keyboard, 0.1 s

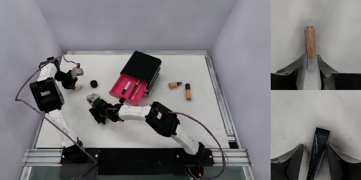R -228 943 380, -64 69 34, 62 18 77, 40. L -408 918 577, 45 87 20, 45 -3 -89, 20. Camera 965, 0 86 51, 100 0 0

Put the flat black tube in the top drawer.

R> a1 r1 L> x1
